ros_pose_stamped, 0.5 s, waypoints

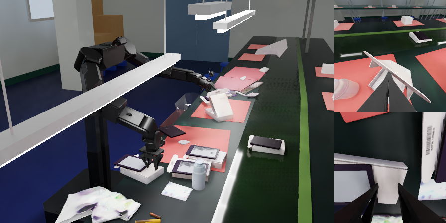R 462 -416 47, 0 0 -100, 99 -16 0, 44. L 561 484 180, 88 -19 -43, -20 -98 1, 0. Camera 1007 -1658 821, -33 88 -34, 94 35 0
right_pose: {position: {x: 0.4625, y: -0.4163, z: 0.0472}, orientation: {x: 0.763, y: 0.647, z: 0.002, w: 0.000}}
right_gripper: {position: 0.0442}
left_pose: {position: {x: 0.5614, y: 0.4842, z: 0.1804}, orientation: {x: 0.842, y: -0.085, z: 0.530, w: 0.058}}
left_gripper: {position: 0.0000}

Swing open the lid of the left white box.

right_pose: {position: {x: 0.4580, y: -0.4175, z: 0.0447}, orientation: {x: 0.762, y: 0.647, z: -0.005, w: -0.008}}
right_gripper: {position: 0.0231}
left_pose: {position: {x: 0.6063, y: 0.4298, z: 0.2069}, orientation: {x: 0.837, y: -0.093, z: 0.536, w: 0.062}}
